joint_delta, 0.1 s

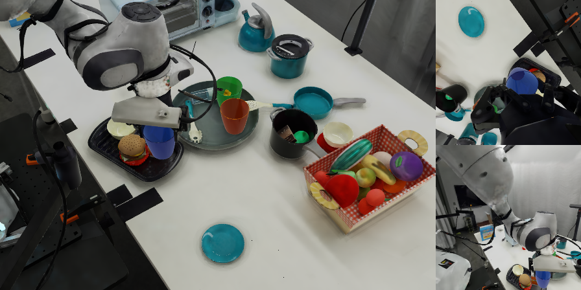R joints 40 -9 -57 -153 -14 149 -51, 399 -109 152, 0 0 -100, -72 70 0, 77. Camera 102 -756 982, 37 51 -78, 81 -58 0

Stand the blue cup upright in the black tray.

R492464511473446498476480
